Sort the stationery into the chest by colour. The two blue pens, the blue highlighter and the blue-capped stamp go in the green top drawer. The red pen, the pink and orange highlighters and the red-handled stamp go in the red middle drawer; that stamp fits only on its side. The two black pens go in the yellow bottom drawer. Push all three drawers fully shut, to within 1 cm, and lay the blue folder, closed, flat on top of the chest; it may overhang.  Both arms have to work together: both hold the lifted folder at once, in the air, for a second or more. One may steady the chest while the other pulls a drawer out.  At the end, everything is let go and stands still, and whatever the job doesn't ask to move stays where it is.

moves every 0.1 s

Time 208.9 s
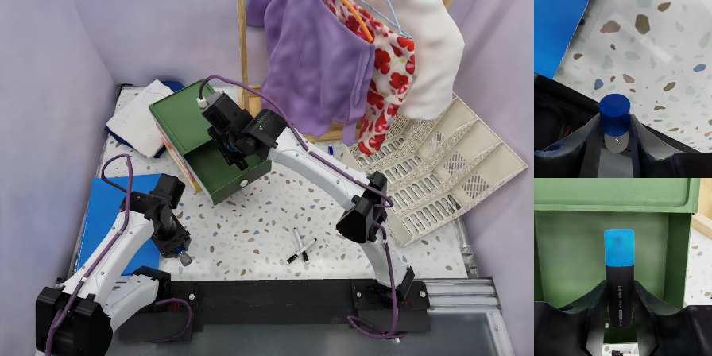C561 R480689376469581550579493561026 L443725316495599510578497562026

R507523504498504493490
R507522503498504493490
R507517504499504494490
R507515504499504495490
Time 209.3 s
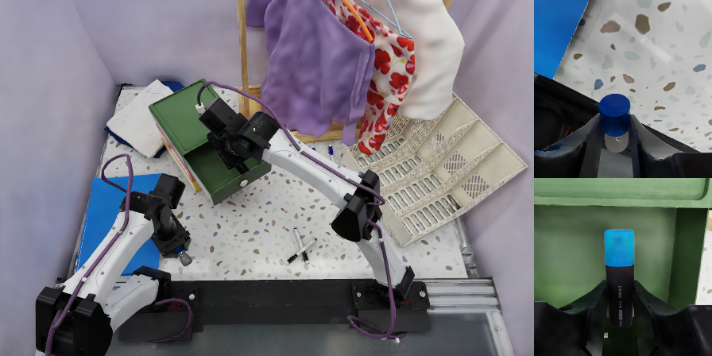C561 R480694376473584547579491561026 L443725316495599510578497562026

R507515504499503494490
R507511504500503495490
R506508504500503496490
R505507505501503496490
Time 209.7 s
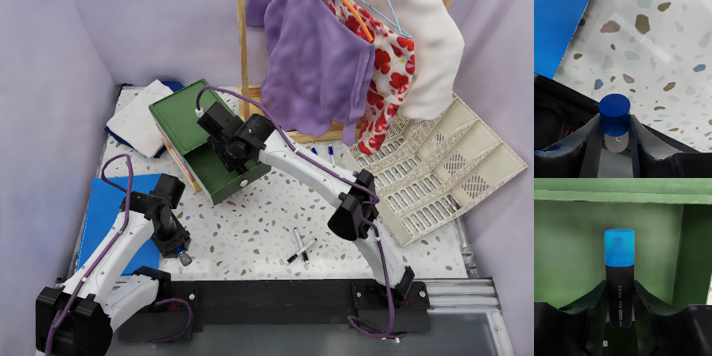C561 R480699376476586545579490561026 L443725316495599510578497562026

R505508505501503496490
R505509505500503496490
R506507505501503496490
R506503505501503497490
